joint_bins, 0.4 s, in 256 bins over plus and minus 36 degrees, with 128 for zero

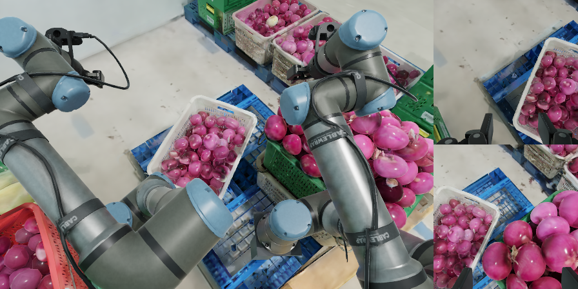R joints -74 -55 -111 -78 83 15, 375 -332 917, 46 -1 -89, -2 -100 0, 88. L joints -45 -55 -110 -85 72 41, 377 338 912, 46 0 -89, 0 -100 0, 50. Camera -184 -49 1496, 50 0 -87, -1 -100 -1

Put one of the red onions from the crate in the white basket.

127 125 130 126 128 126 255 128 128 128 128 128 129 145
